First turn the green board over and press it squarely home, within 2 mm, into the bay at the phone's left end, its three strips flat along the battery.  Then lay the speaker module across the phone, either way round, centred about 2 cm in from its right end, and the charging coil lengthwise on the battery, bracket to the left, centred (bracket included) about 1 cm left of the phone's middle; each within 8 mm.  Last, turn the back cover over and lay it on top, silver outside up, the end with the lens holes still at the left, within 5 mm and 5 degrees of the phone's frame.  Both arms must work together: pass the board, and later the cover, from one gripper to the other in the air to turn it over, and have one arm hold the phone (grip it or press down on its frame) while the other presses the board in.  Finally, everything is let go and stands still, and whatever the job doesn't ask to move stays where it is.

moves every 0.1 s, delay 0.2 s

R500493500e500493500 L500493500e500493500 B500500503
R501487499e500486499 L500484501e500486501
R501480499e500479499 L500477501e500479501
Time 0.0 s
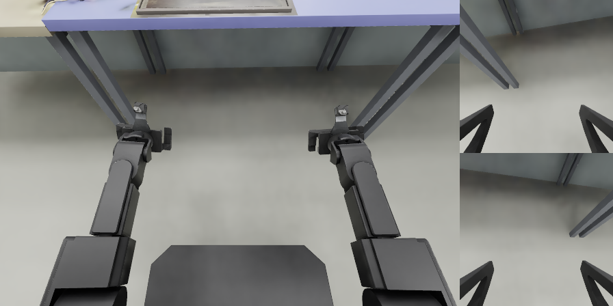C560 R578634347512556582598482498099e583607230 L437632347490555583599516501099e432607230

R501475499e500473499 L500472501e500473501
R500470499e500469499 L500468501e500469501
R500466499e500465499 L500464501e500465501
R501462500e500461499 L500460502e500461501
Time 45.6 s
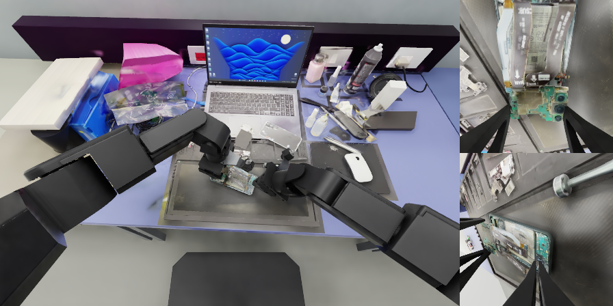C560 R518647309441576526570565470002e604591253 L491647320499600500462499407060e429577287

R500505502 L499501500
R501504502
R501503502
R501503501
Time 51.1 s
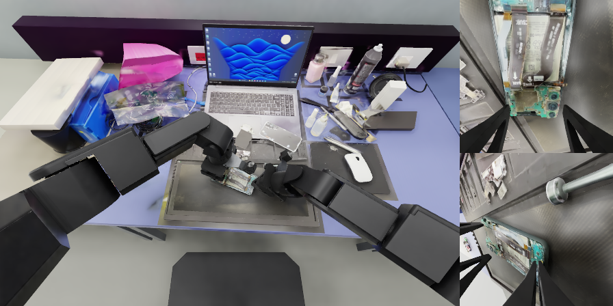C560 R518650310440576526570565470002e603591253 L492648319498600500461499408054e430578287

L503497502500500499484
L502497502
L502497502
L502497503
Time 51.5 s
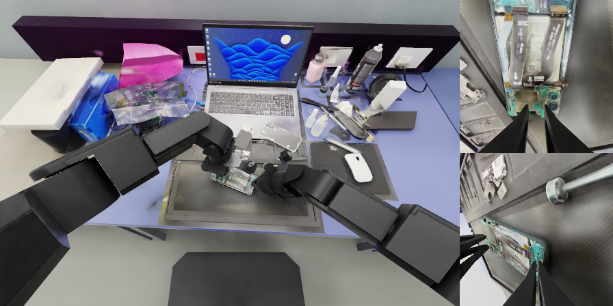C560 R518650310440576526570565470002e603591253 L493648319498600500462499408018e430578287

L502498502501500500488
L501499502501500500488
L501503501500500500495
L500507502500500500505
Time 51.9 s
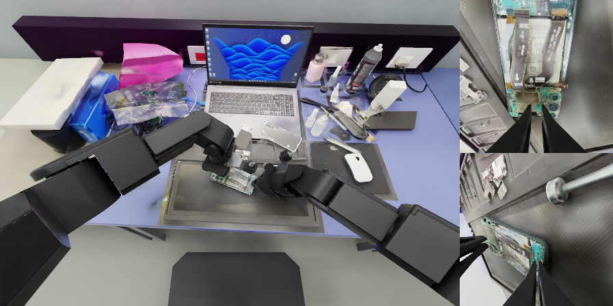C560 R518650310440576526570565470002e603591253 L493648319499600500462499408007e431578287

L499507501500499501505
L496507500500499502505
L497509499
L498508498
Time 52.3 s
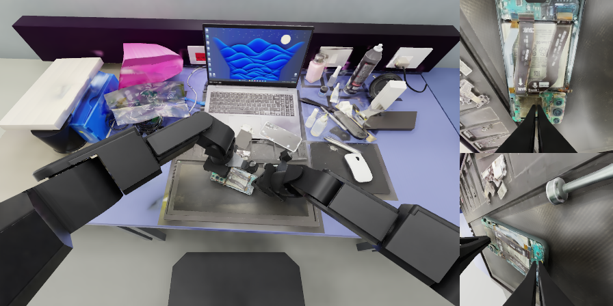C560 R518650310440576526570565470002e603591253 L494649320500600500462500408002e431578287

L498508497
L497509497
L497510496
L497509496
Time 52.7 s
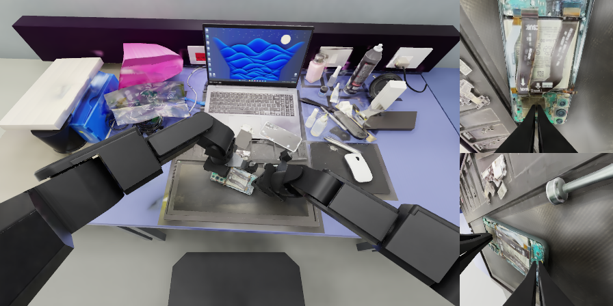C560 R518650310440576526570565470002e603591253 L494650321500600501462501407003e432578287

L497508496
L497507496
L497507496
L497508496
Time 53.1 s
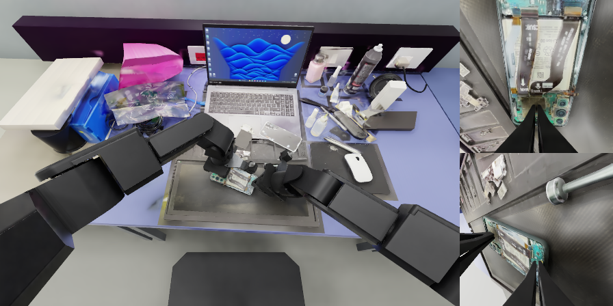C560 R518650310440576526570565470002e603591253 L494651321501600501462501408003e432579287

L497508496
L497507496
L497507496
L497507496
R501500500 L498500498
R501499500 L500493499
R501494500 L499484500500501500509
R500489500 L497478502501503498509
R499482503502495499505 L487472503506510493523
R498476507503491498505 L473470506510516489518
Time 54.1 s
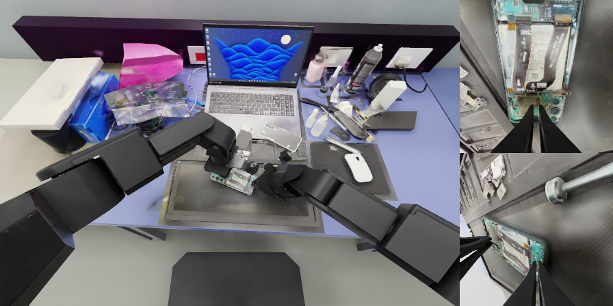C560 R518650310441577526570564469002e603591254 L495648319500600499461499408008e430578287

R497475517507481493505 L460467504513523485527
R496478524509472490505 L458465502515528482519
R495484527509467488505 L458463497516530481528
R498492527509467486500 L457465492516531482519
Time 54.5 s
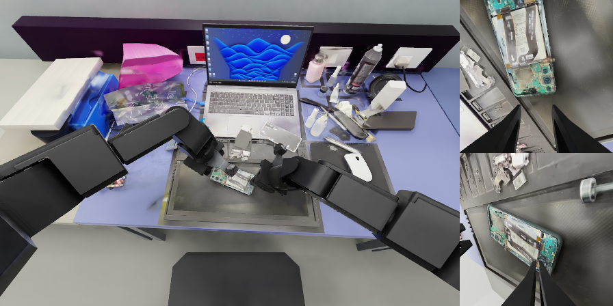C560 R515645310442580515579560486004e603587262 L485639320521597509440520422040e414571283

R499496525509466485505e482470547 L455471487514532483527
R493495524508465486500e476472543 L453475487513531484519
R490494524508467487505 L452478490512527485520
R494493527509466485500 L452480494511525486511
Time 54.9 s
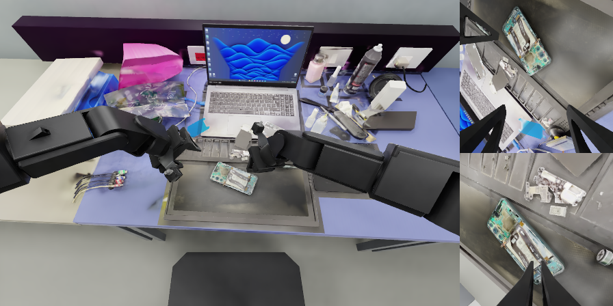C560 R514643319455589498583542536009e598574283 L471625319557581512426557463075e390550275

R495493528509466485505 L457490500508516491506
R494493528509466486500 L464497503505509496500
R494494526508468486500 L479502500502504499500
R496496526508469486500 L488505501
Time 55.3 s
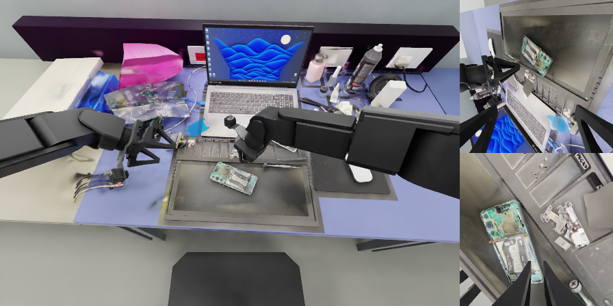C560 R510641326477597491559521578014e585563298 L458615317576565501435576498089e380541266

R497502522506477490500e468487513 L492504498
R499507518504485492500e474495506 L493503498
R502510509501494497500 L493503498
R502509504 L495503499
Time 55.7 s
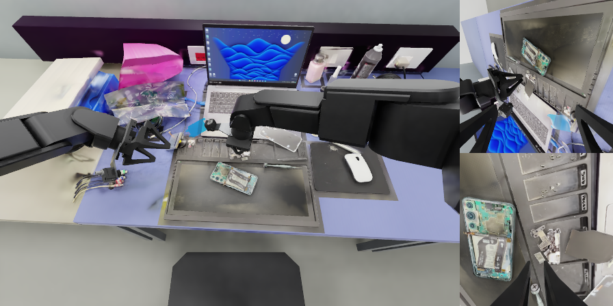C560 R507642334496600495524505597015e571555306 L456615317576565499435576501089e380541266

R502505500 L497503499
R501502498 L498502499
R498499498
R497498499
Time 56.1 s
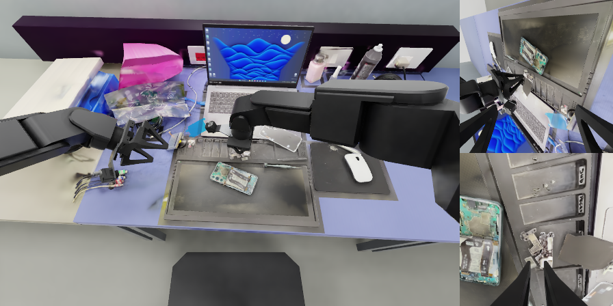C560 R508645336499600496522504598015e567556306 L455616317576565500435576500089e379541265

R498498499
R498498499
R499498499
R499498499
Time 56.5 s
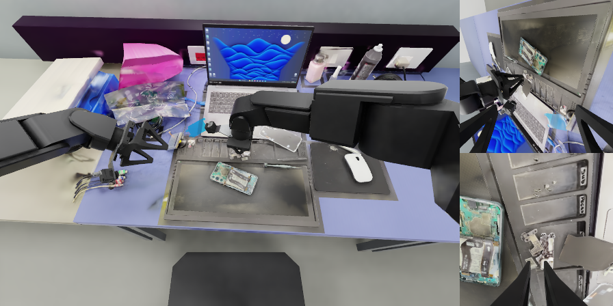C560 R508645336499600496521504598015e567556306 L455616317576565500435576500089e379541265

R499498499
hold
R497502501
R493506502
R490511502
R491514501
R498514500
R503511501
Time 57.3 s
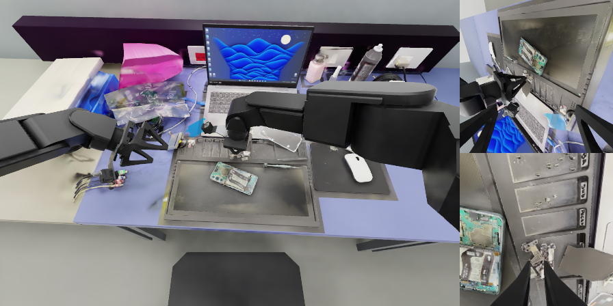C560 R504647337497600496520504598015e564557306 L454616317576565500435576500089e379541265

R505508501
R502506501
R500504499
R499502499
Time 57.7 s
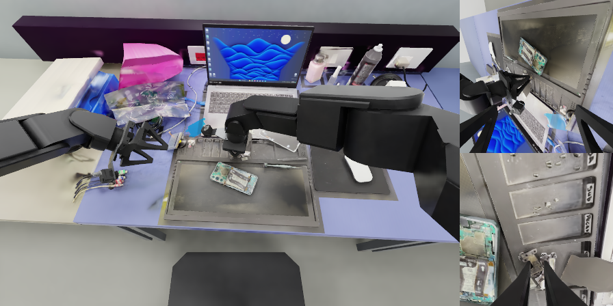C560 R505650337498600496521504598015e561558306 L454616317576565500435576500089e379541265

hold
R501502499
R501502499
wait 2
R500502500
R500502499
R500503499
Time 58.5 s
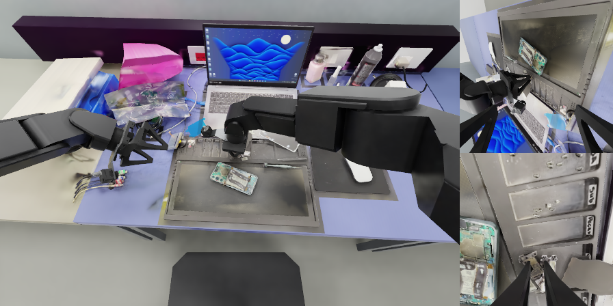C560 R504651337498600496521504598015e560559306 L454616317576565500435576500089e379541265

R501504499
R501503499
R501503499
R501503499
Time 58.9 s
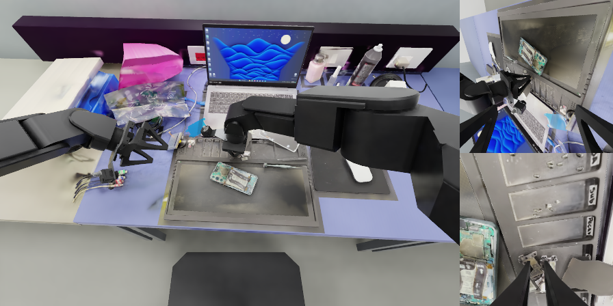C560 R504651337498600496520505598015e559559306 L454616317576565500435576500090e379541265

R501503499
R501503499
R501503499
R501503499
R501503499
R501502497
R500502495
R499502491
R499502488
R498502484
R498502482
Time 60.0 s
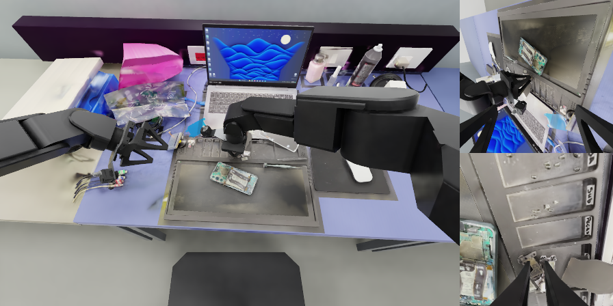C560 R504651337499600497522503598016e560559305 L454616317576565500435576500090e379541265

R499503485
R500503488
R501498490
R501493491
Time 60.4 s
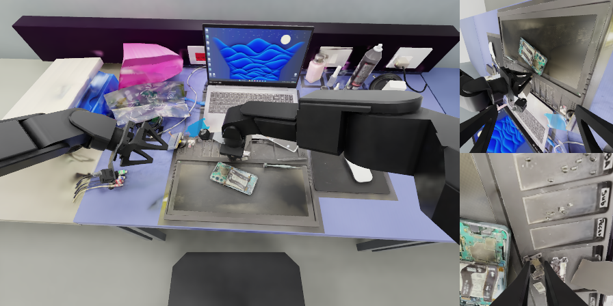C560 R503651334498600497522503598016e561560305 L454616317576565500435576500090e379541265

R501488494
R501484500
R502486505500501501507
R502488512501501501507
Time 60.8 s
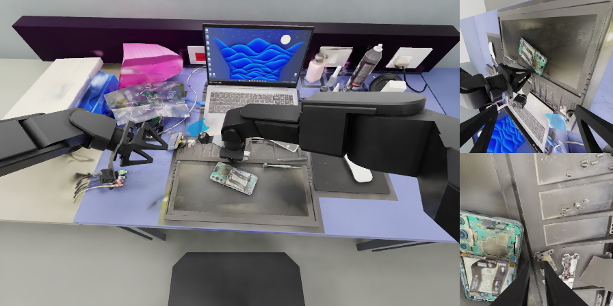C560 R503650330500600496520504598016e563560305 L454616317576565500435576500090e379541265

R503489518502501501511
R505490521502502501507
R507492522502502500506
R505493520
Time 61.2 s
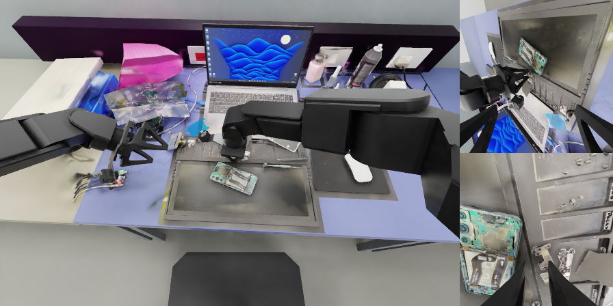C560 R504649332500600496519504598026e564559305 L454616317576565500435576500090e379541265

R501496514
R498498509
R498496506
R499495505
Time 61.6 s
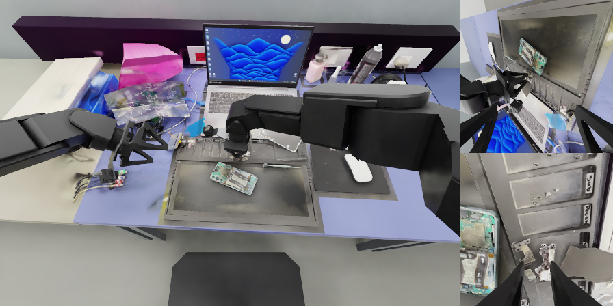C560 R506649337500600497520503598029e562558306 L454616317576565500435576500090e379541265

R499495504
R499495504e503501499
R499495504
R497496503
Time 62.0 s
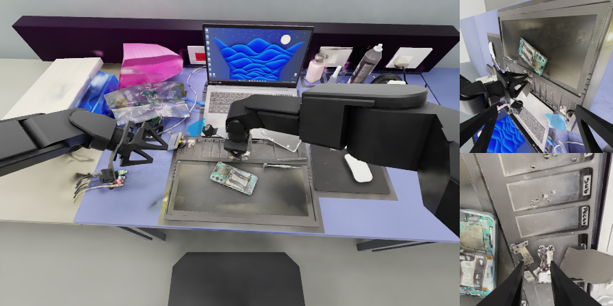C560 R506649337501600498520502598029e562558306 L454616317576565500435576500090e379541265

hold
hold
hold
hold
hold
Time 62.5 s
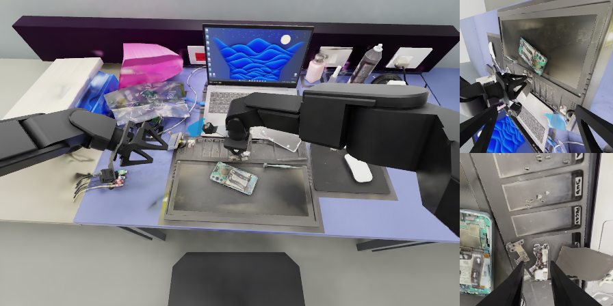C560 R506648339500600498520502598029e562558306 L454616317576565500435576500090e379541265

hold
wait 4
R499501496500503501495
R497502491499505501495
R496505488498505501490
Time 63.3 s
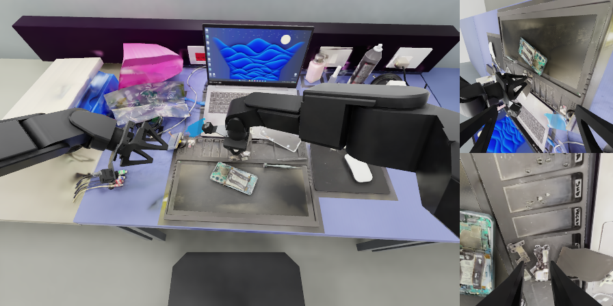C560 R506648339500600498522502598029e562558306 L454616317576565500435576500090e379541265

R495505488498504502491
R498505493499503501494
R499504496
R500503498
